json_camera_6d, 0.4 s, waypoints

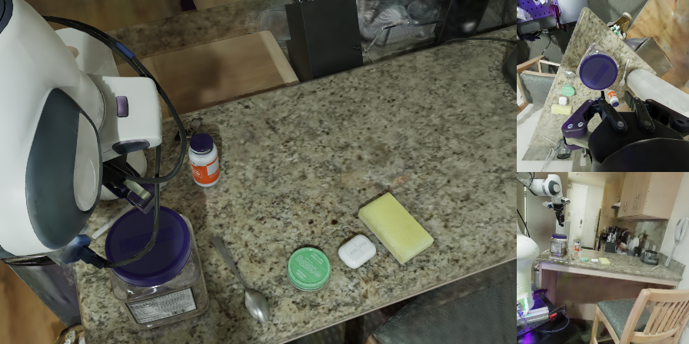R -162 22 639, 8 35 93, -80 -54 27, 47. Camera 784, -1 -58 -81
{"arm": {"position": [-0.162, 0.022, 0.639], "rotation": [-0.595, 0.768, -0.237, -0.799, -0.536, 0.272], "gripper": 0.047}}

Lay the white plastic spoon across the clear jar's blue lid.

{"arm": {"position": [-0.211, -0.005, 0.682], "rotation": [-0.581, 0.805, -0.124, -0.785, -0.513, 0.346], "gripper": 0.036}}
